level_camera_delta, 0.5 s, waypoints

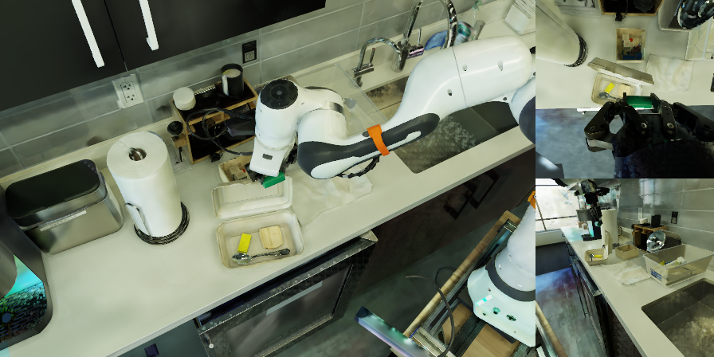R 12 899 660, -3 98 18, 89 -5 46, 57. Camera 1164, 0 81 59, 100 0 0

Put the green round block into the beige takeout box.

R504667457515500503460
